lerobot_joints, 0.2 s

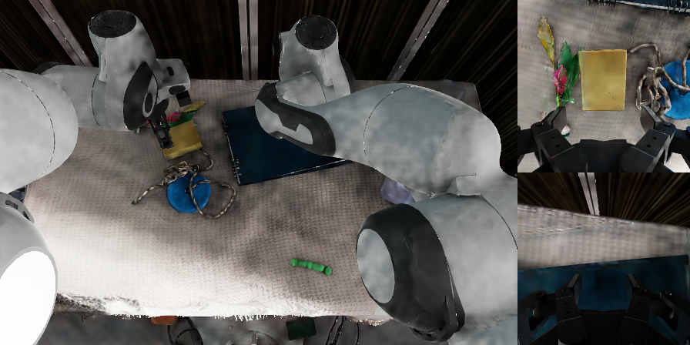R joints 7 46 11 -90 -14 150 -34, 729 -30 58, 24 7 -97, 25 -97 -1, 51. L joints 2 22 -2 -119 1 141 19, 585 258 98, -1 0 -100, -90 -44 0, 85. Camera 201 4 851, 37 3 -93, 9 -100 1
{"right_j1.pos": 7.4, "right_j2.pos": 46.3, "right_j3.pos": 10.7, "right_j4.pos": -89.7, "right_j5.pos": -14.3, "right_j6.pos": 149.6, "right_j7.pos": -33.9, "right_grip.pos": 60, "left_j1.pos": 2.4, "left_j2.pos": 21.6, "left_j3.pos": -1.7, "left_j4.pos": -119.3, "left_j5.pos": 1.1, "left_j6.pos": 140.6, "left_j7.pos": 18.8, "left_grip.pos": 100}

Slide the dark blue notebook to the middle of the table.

{"right_j1.pos": 7.2, "right_j2.pos": 47.9, "right_j3.pos": 11.1, "right_j4.pos": -87.2, "right_j5.pos": -14.4, "right_j6.pos": 148.7, "right_j7.pos": -35.5, "right_grip.pos": 60, "left_j1.pos": 2.3, "left_j2.pos": 22.4, "left_j3.pos": -1.6, "left_j4.pos": -118.4, "left_j5.pos": 1.2, "left_j6.pos": 140.5, "left_j7.pos": 18.3, "left_grip.pos": 100}
